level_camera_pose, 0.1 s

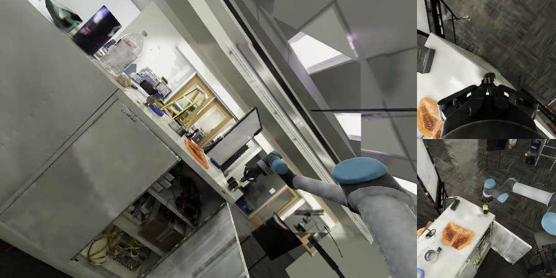R 441 66 923, -1 98 18, 70 13 -70, 1. Camera 184, 6 5 100, 68 -73 0
R610517481499598518570513430001

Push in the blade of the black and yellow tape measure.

R611518481499598518570513430000
